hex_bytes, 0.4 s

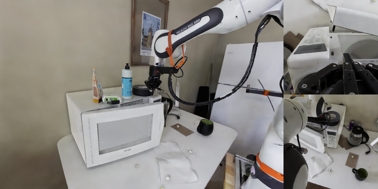R 70 193 696, -8 99 8, -77 -1 -64, 0. Camera 544, 1 28 96, 100 -4 0

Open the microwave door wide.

8DC8129DA800800800FFF
